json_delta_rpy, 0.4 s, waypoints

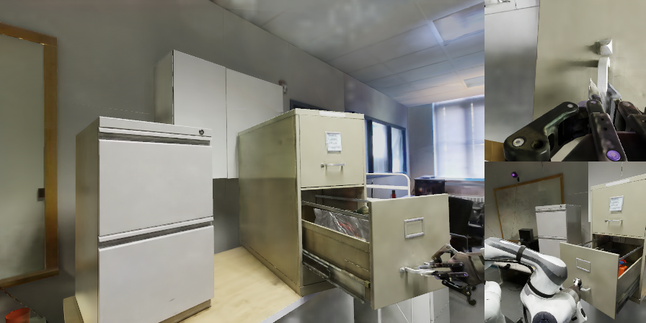R 298 -321 220, 93 17 -32, 34 -7 94, 12. Camera 39 519 536, 81 -58 2, -58 -81 -2

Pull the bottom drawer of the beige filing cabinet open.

{"arm": {"position": {"x": -30.4, "y": 10.1, "z": 6.8}, "rotation": {"roll": 1.0, "pitch": -1.0, "yaw": 0.3}, "grip": 0.01}}
